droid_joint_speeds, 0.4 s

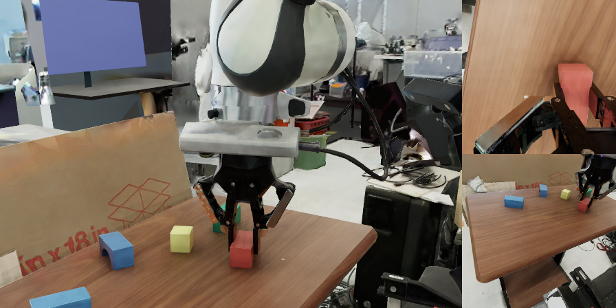R joints -6 26 0 -128 -1 154 64, 540 -51 26, 0 0 -100, 93 36 0, 29. Camera 195 503 315, 54 -81 -24, -83 -55 0

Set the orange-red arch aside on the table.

[-0.01, -0.01, 0.01, 0.00, -0.01, 0.00, 0.01, 1.00]
